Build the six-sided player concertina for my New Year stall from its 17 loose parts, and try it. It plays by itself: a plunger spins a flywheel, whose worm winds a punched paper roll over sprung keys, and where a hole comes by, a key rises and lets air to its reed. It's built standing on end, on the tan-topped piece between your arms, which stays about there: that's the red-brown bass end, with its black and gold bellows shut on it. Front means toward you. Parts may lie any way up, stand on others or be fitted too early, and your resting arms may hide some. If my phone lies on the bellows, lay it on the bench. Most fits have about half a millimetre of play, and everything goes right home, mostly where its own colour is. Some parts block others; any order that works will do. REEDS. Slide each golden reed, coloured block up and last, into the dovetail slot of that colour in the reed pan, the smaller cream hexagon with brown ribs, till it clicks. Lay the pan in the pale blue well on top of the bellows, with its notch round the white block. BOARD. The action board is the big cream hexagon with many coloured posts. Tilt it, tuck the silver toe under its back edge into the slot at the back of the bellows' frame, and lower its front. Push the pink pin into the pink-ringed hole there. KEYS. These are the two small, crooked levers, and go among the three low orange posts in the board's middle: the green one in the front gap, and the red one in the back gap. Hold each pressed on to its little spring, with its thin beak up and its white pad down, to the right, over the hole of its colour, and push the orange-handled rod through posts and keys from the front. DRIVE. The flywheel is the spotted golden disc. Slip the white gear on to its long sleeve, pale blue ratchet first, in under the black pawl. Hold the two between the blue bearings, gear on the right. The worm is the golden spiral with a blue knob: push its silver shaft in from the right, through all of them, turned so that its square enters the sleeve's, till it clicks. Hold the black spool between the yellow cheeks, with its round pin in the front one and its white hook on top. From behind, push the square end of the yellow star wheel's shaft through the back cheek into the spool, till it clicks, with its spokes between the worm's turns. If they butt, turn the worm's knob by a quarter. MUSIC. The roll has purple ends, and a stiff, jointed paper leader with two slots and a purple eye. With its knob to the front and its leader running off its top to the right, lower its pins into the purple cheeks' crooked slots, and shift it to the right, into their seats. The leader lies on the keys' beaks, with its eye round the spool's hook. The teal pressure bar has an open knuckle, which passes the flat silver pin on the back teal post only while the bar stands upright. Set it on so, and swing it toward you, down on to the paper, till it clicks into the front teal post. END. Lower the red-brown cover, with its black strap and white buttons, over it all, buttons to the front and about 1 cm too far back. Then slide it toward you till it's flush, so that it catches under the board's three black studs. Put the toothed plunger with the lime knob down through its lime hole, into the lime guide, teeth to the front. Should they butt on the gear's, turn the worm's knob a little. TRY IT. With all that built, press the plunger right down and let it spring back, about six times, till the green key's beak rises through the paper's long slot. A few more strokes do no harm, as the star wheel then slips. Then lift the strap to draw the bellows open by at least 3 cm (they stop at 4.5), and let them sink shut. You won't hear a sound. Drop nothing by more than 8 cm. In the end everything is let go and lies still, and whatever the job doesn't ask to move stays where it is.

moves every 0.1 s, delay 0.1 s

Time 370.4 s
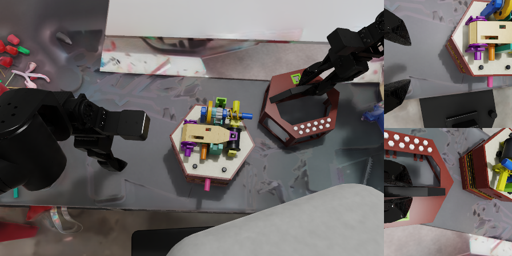C572 R574699344452587488475499597018e612606277 L461687298527596497487501401057e392603238

L474506493
L475505494499499501493
L471506492500500500494
L462509491500499500495
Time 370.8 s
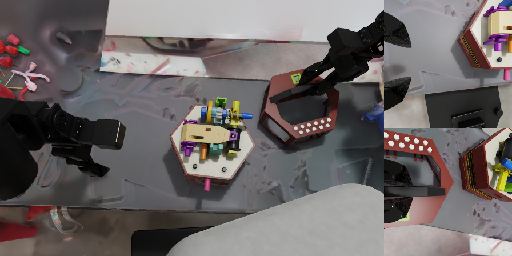C572 R574699344452587488475499597018e612606277 L450690294527596498487501401051e388598230

L474507492
L475507492502502504500
L473507492507506507500
L471508490509508510495
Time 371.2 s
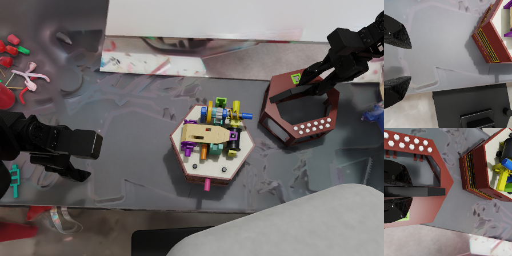C572 R574699344452587488475499597018e612606277 L439692292523597501485504401048e385593224

L476507490510509511495
L480506490511510512494
L480506489511510512500
L480506489510510511500
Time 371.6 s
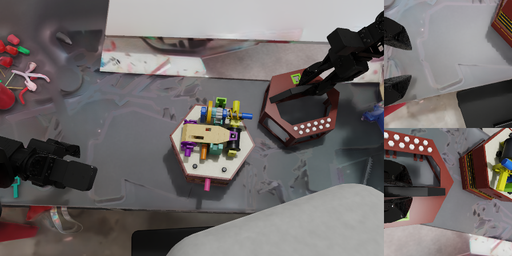C572 R574699344452587488475499597018e612606277 L428694290507599515470516406043e384588217

L479506489510509511500
L478507489510509511495
L480507488510510511495
L479507488510509512495
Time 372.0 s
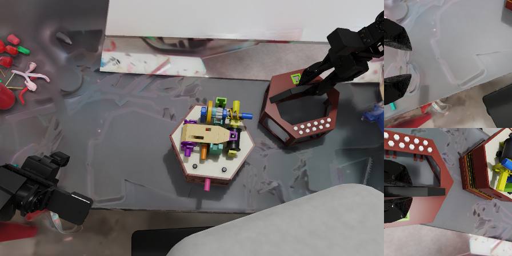C572 R574699344452587488475499597018e612606277 L419696288493595531454524415040e383584212

L479508488510509512500
L480509487509510511500
L479509487509509511500
L476509488510509512495
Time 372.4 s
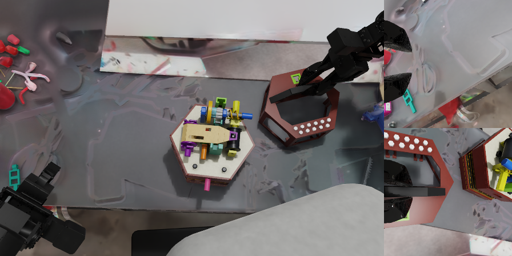C572 R574699344452587488475499597018e612606277 L411697285483586548438528427036e383583209

L477510487510509512495
L477510487509509512494
L477510487509509512500
L477509489510509512500
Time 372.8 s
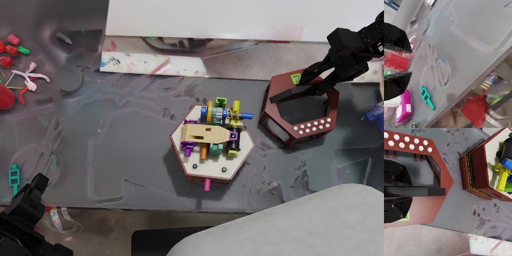C572 R574699344452587488475499597018e612606277 L402698283476573564424527441031e383586208

L478510488510509512500
L478510489510510512500
L478510489510510512500
L477510490510510513500
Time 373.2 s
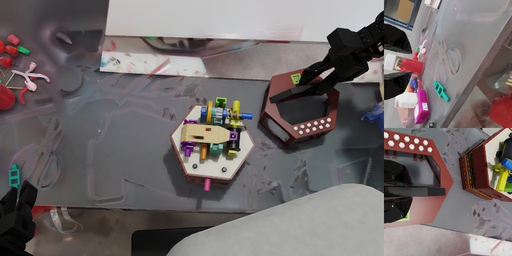C572 R574699344452587488475499597018e612606277 L394700280474557578413521455030e385595209

L478509490510510513500
L480508491509509511500
L484508492508508509500
L488506494506507508500e509523489
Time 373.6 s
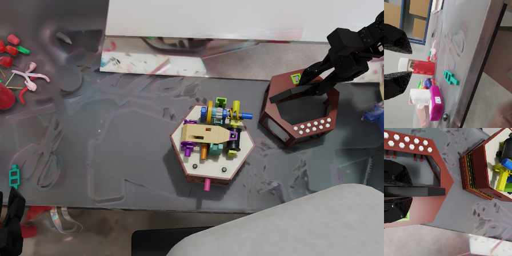C572 R574699344452587488475499597018e612606277 L385702277476540588405511469030e387606209

L493505496503504505500e505512489
L492502498503502504500
L494502499504503504500
L493502498503503504500
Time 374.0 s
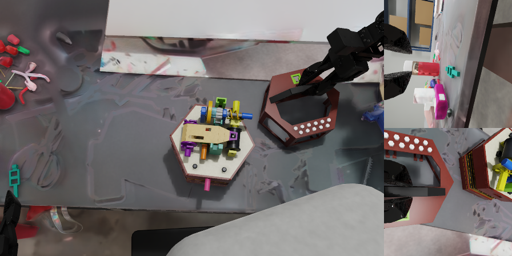C572 R574699344452587488475499597018e612606277 L383703276479534592403506476030e390613206

L493502498503502504500
L493501498503502503500
L494503498503502503500e506510489
L494502498503502503500e506509487
